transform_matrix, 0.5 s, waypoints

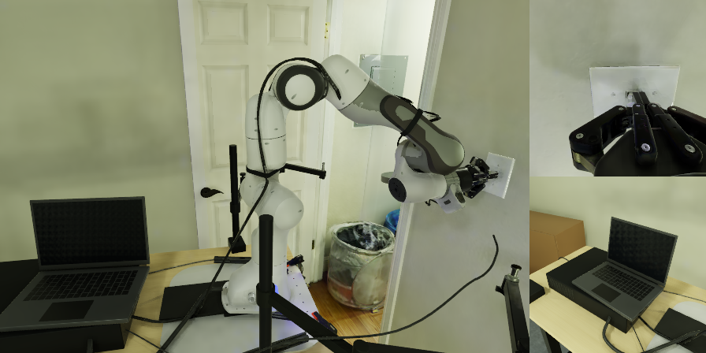R -58 -676 315, 12 -99 2, -1 1 100, 0. Camera -817 159 643, 92 -16 -35, -17 -98 0
matrix: 0.992 -0.013 0.122 -0.058 0.122 0.014 -0.992 -0.676 0.011 1.000 0.015 0.315; gripper: 0.000

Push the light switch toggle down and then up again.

matrix: 0.992 0.000 0.125 -0.057 0.125 0.001 -0.992 -0.662 0.000 1.000 0.001 0.285
